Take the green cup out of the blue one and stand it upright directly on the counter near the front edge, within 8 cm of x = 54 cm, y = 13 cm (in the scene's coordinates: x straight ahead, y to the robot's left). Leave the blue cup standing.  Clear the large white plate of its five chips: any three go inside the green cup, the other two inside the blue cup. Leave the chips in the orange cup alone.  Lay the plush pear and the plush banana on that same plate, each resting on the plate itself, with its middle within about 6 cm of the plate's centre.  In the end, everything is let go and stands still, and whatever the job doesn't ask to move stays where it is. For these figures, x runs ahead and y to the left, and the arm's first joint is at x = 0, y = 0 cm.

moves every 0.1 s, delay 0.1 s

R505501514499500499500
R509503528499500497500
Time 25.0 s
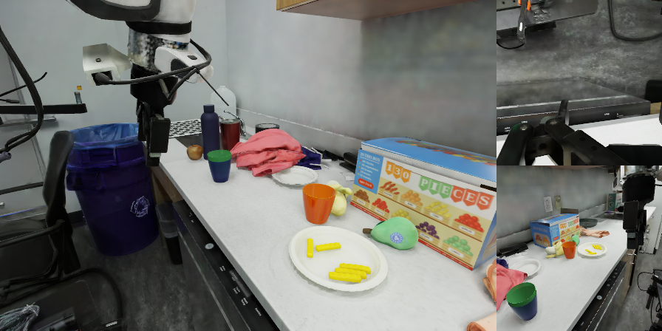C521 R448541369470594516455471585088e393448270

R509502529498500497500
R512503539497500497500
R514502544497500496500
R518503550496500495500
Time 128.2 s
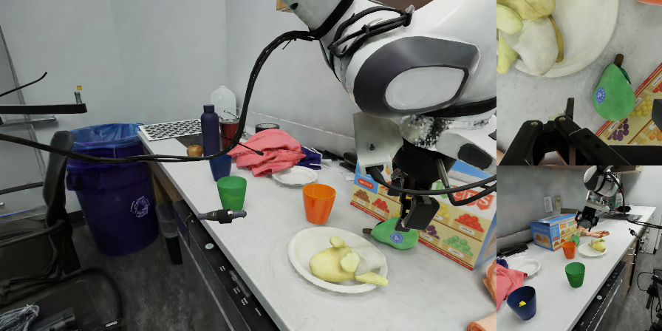C521 R568564350509593535525463590077e453461303

R520512511505494498500
R516513510504495498500
R514513508503495499500
R514513508503496498500
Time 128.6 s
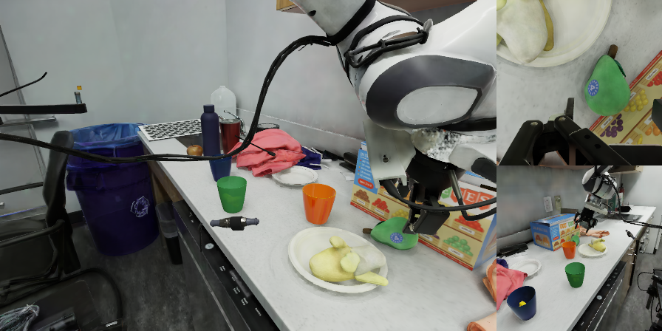C521 R572567352509591540522459588077e457464303

R514512507503496498500
R514513507503496498500
R513511506503496498500
R511509506502496499500
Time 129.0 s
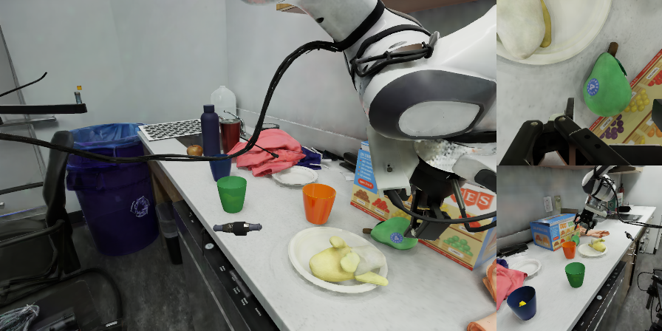C521 R574569353509590543521456587077e459466303

R510507506501497499500
R509505506501497499500
R508504506500497499500
R507504505500497499500
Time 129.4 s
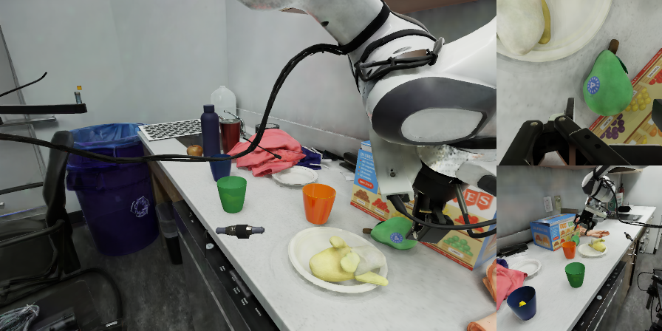C521 R574570353509589544521455587077e460466303

R506504504
R504504503
R501503502
hold
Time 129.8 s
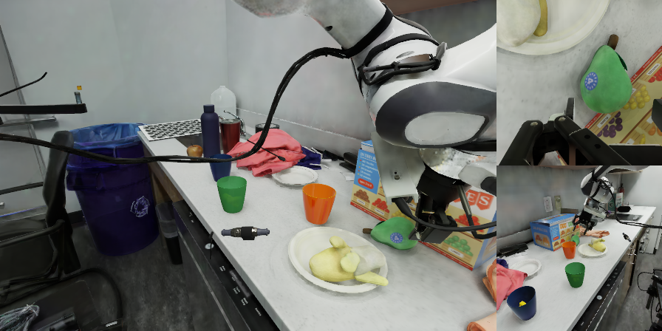C521 R576571354510589544518455587077e461468304

R498499500
R497498500
R498498500
R498498499
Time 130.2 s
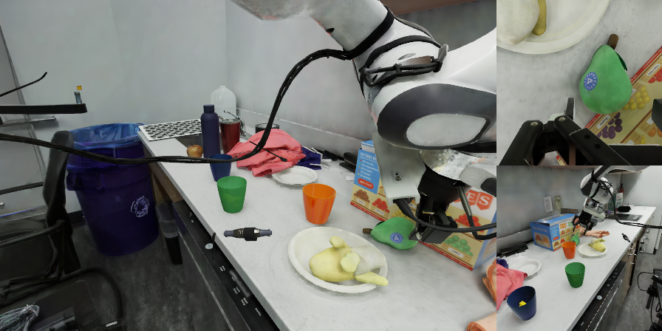C521 R577572354509589544518455587077e462469304

R498499499
R498499499
R498499499
R498499499
R499509503
R500516507
R500523510
R501522510
R504522510
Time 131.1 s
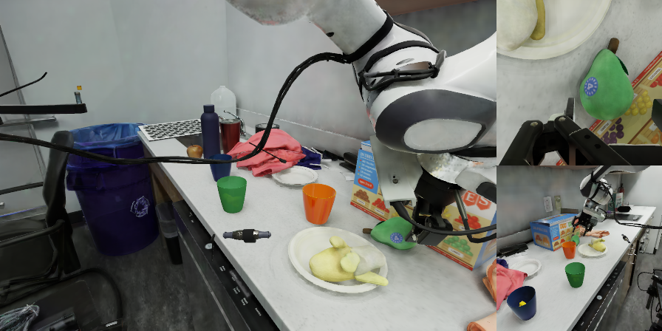C521 R576574356508589545518455587077e463470304

R506519509
R508517509
R509515509
R509514509
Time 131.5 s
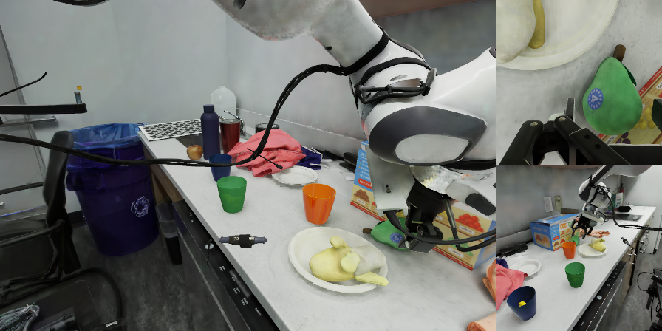C521 R575579357507589544519455587077e464471306

R509513509
R509513509
R509512508
R509510506
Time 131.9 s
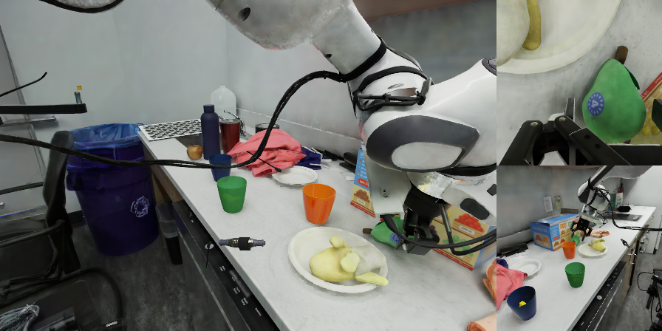C521 R575581359507589544519455587077e465473306

R509508505
R508506504
R508505504
R508504504
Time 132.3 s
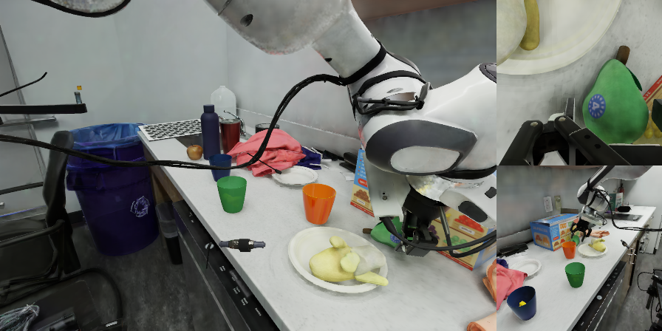C521 R575582359507589544519455587077e466474307

R508505504
R506505504
R504504503
R502502501
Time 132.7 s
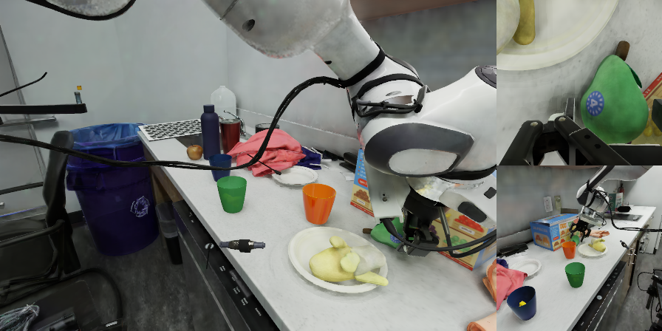C521 R577583360508589544518455587077e466474307

hold
hold
hold
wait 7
R499499499500500500460
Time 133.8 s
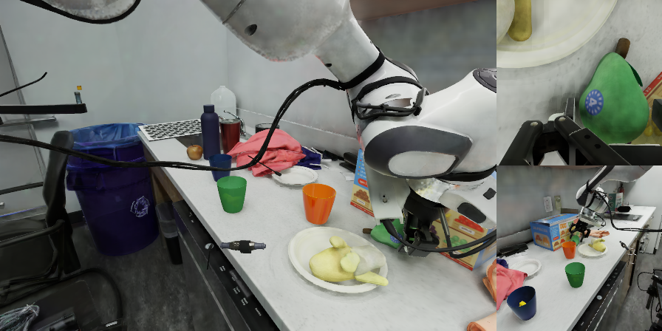C521 R578584360509589544518455588077e467475307

R499499499500500500460
R499499499500500500460
R499499499500500500460
R499499499500500500460
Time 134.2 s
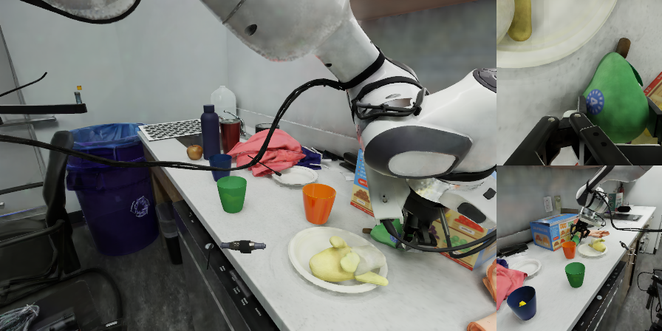C521 R578584360509589544518455587055e467475307

R499498499500500500460
R498493497500500500460
R498488495500499500460
R492481493499492500490
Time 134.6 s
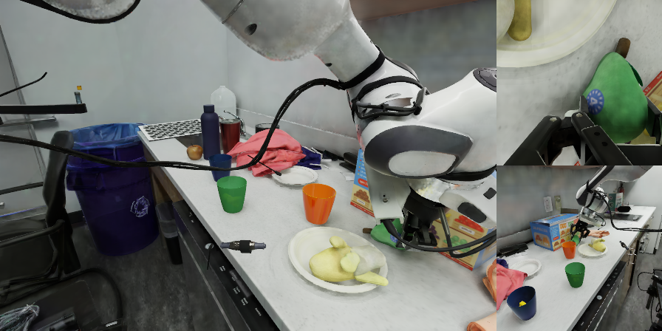C521 R578583360509589544518455587053e467475307

R484477491497485501490
R475479491495479502490
R470482491493475502490
R468487493493474501490
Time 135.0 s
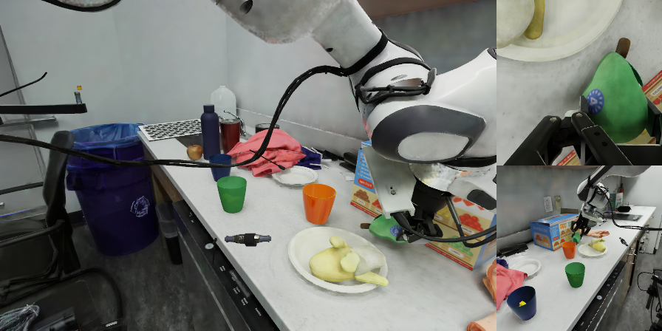C521 R574578359504590544505456590053e465472306

R467492494492474500490
R466495495492473500490
R463497496492473500490
R461497496492473499490
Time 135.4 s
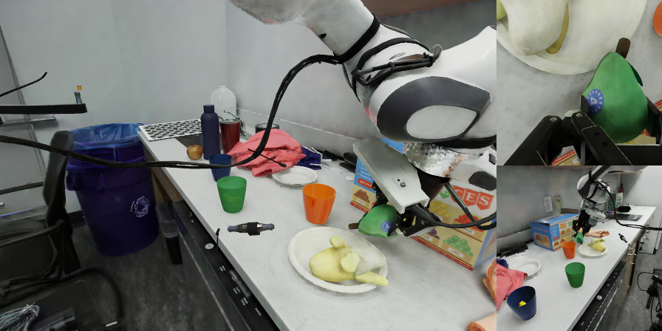C521 R566575358493592538481461590053e462470305

R461498496492473498490
R460498495492473498490
R460498495492473498490
R460499495493473497490
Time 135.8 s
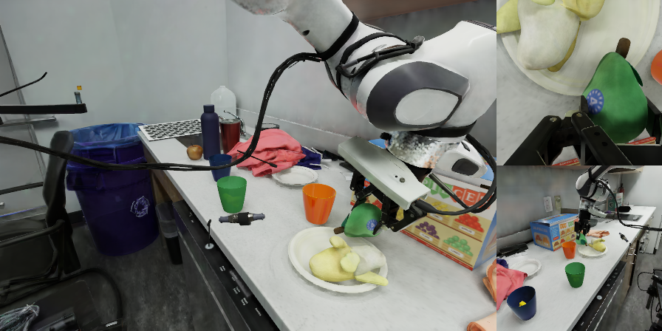C521 R557574359486594530457467584053e459467306

R461500494493473497490
R461503494493474496490
R464504493494476496490
R471504494495481497490
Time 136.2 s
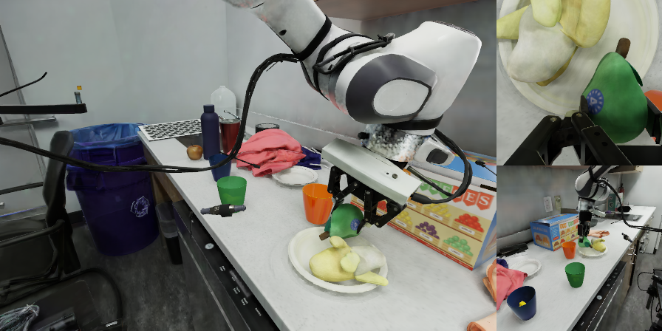C521 R547575359482596521435472571053e456464306

R481507494496487497490
R489510494496492497490
R494512495497495497490
R496512496497497498490
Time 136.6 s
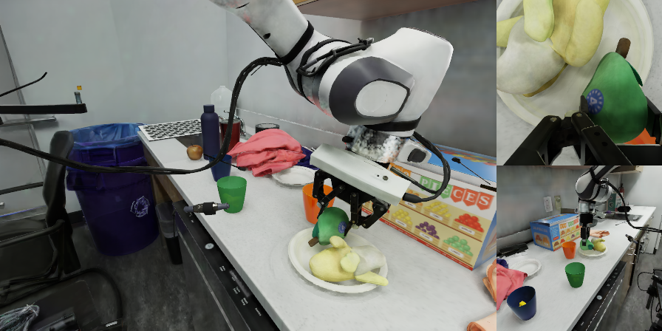C521 R541577359481597517426474563053e453462306

R497511497497497498490
R498511498497498497490
R499512499498498497490
R500511499498498497490
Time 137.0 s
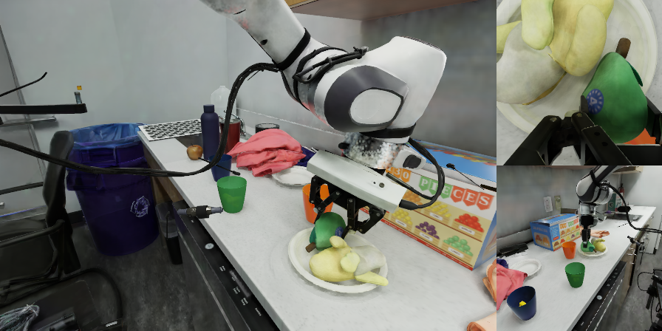C521 R540580358481597516425475562053e453462306

R500508499498498498490
R502506499498498498490
R502504500498499498490
R503504500498499498490
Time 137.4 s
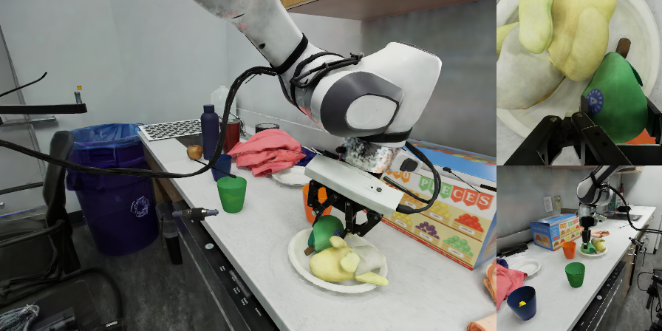C521 R539581358481597516425475561053e453462306

R503504500498499498490
R502504499
R501504500
R501503500
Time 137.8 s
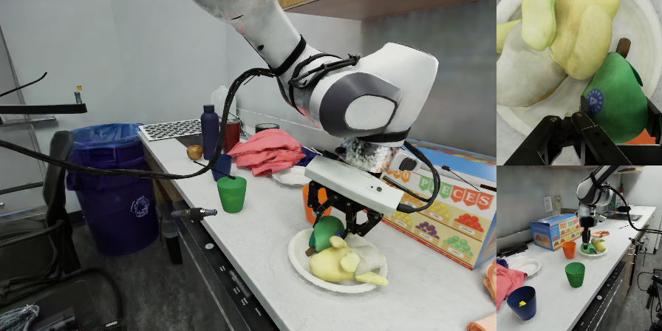C521 R540582358482597515423477560053e453462306

hold
hold
hold
hold
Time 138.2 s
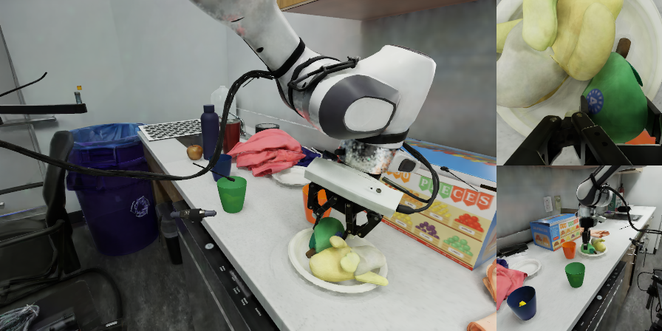C521 R540582358482597514423477560053e453463307

R500499500499501500522
R500499500500501500522
R500499500500500500522
R501499500500500500516
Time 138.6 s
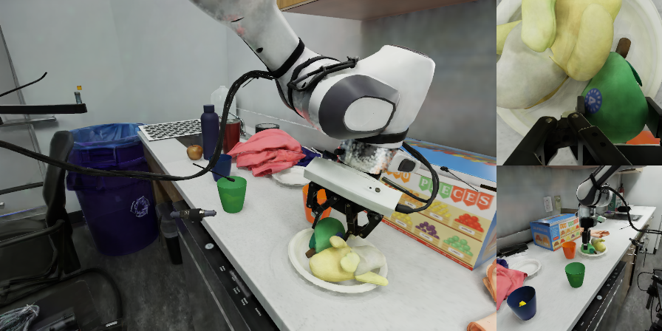C521 R540582358483597514424478561063e453463307

R501485499500500500507
R502472499
R503451497
R502434495
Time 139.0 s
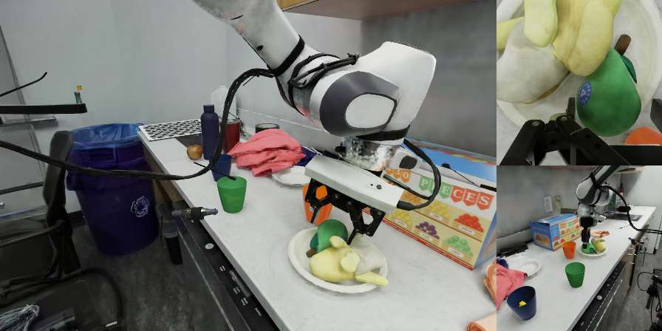C521 R541580359483598514424478561075e453462306

R501432493
R500437492
R498458492
R497477493
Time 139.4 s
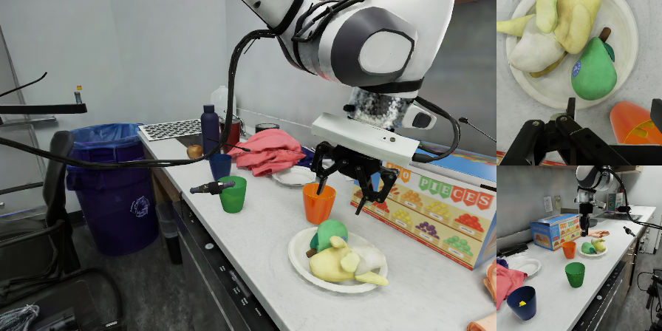C521 R542563358484598514423479561075e448459304

R497491494
R497497495499499503500
R498498496
R500497498
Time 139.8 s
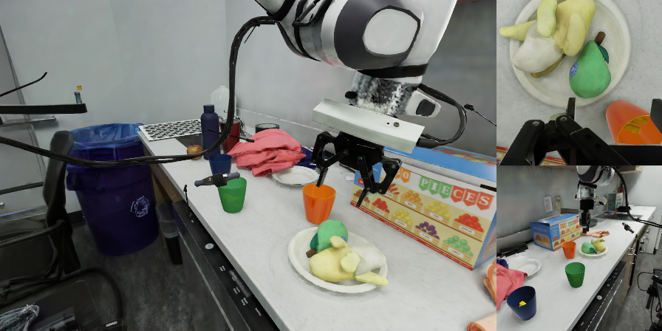C521 R542559357483598514424478561075e447458303

R502498500
R502499500
hold
R501501501
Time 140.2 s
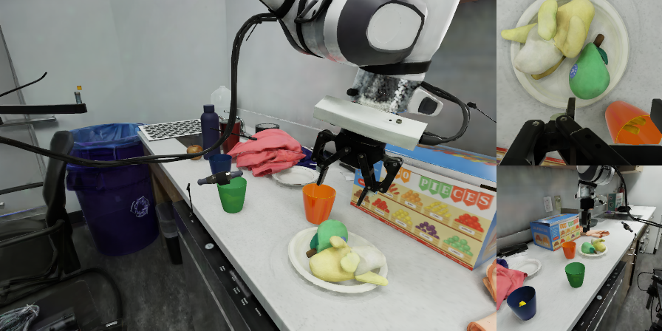C521 R541558357482597514424478561075e447458303

R501502501
R501502501
hold
hold
hold
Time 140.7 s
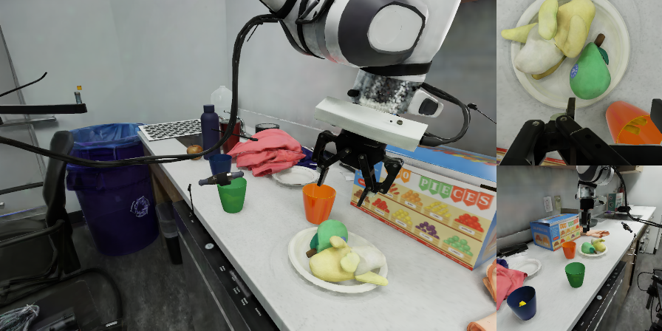C521 R542559357482597513424478561075e448458303

hold
hold
hold
hold
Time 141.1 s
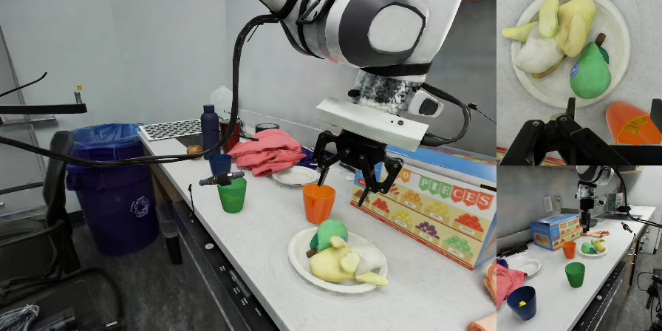C521 R542559357482597513424478560075e448458303

hold
hold
hold
hold
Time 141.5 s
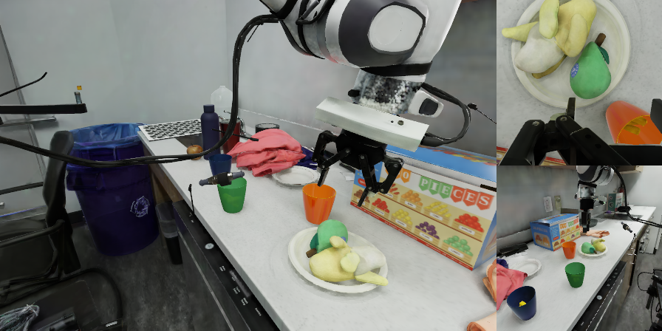C521 R542559357482597513424478560075e448458303

hold
hold
hold
hold
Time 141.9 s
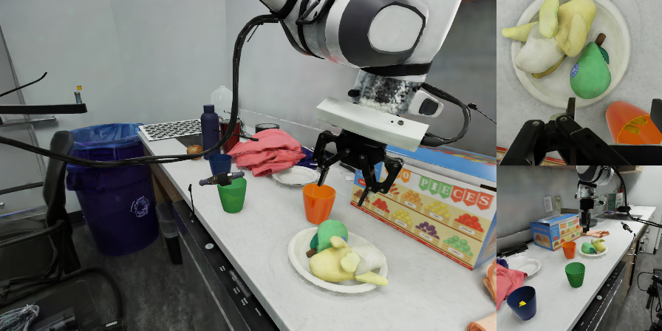C521 R542559357482597513423478560075e448458303

hold
hold
hold
hold
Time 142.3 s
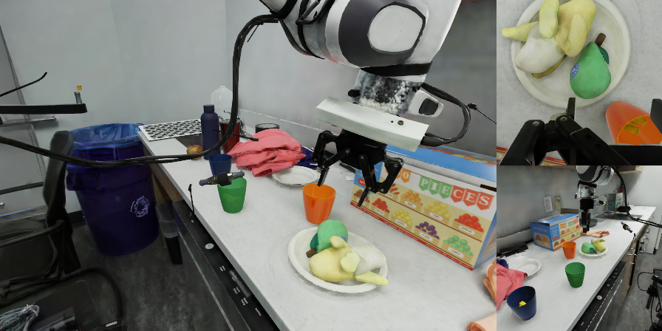C521 R542559357482597513423478560075e448458303

done
